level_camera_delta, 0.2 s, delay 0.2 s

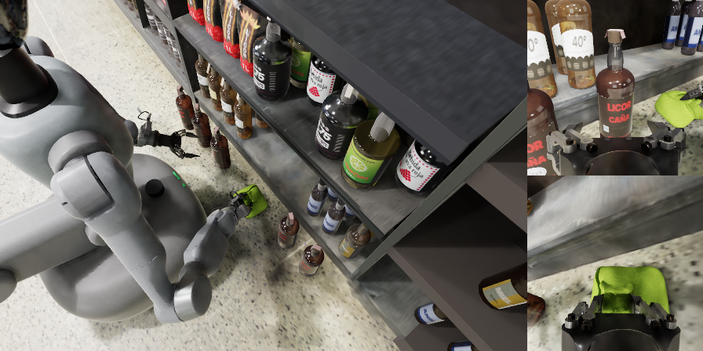R -62 1253 609, 29 68 67, 52 48 -70, 37. L -278 1155 808, 90 43 8, 9 0 -100, 96. Camera 1302, 0 87 50, 100 0 0

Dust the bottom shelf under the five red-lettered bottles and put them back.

R521508483470499475539 L500500500500500500501
